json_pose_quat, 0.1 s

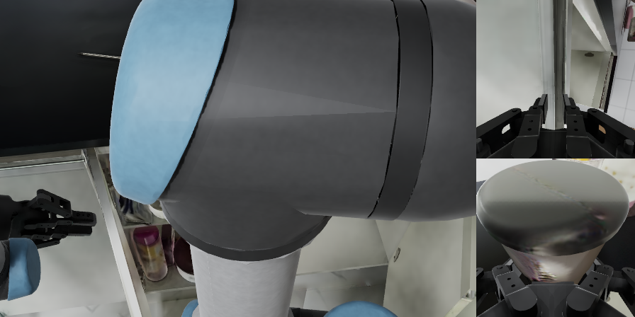R 469 -308 80, 66 -44 -61, -56 -83 -1, 74. L 346 87 -37, -5 -88 -48, 4 -48 88, 20. Camera -114 -32 696, 56 -17 -81, -29 -96 0
{"right": {"position": [0.469, -0.308, 0.080], "rotation": [0.127, 0.857, -0.266, 0.422], "gripper": 0.074}, "left": {"position": [0.346, 0.087, -0.037], "rotation": [0.511, 0.859, 0.002, -0.031], "gripper": 0.020}}

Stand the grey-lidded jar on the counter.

{"right": {"position": [0.517, -0.354, 0.068], "rotation": [0.117, 0.863, -0.238, 0.430], "gripper": 0.034}, "left": {"rotation": [0.511, 0.859, 0.002, -0.030], "gripper": 0.019}}
